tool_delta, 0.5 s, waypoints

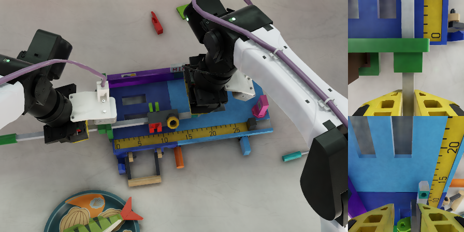R 67 756 372, -24 97 -1, 17 3 -98, 21. L -146 782 318, 32 94 5, 16 0 -99, 10. Camera 859, 4 91 41, 100 -4 0

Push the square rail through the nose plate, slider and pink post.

R504519493497495500499 L500500500499499500498
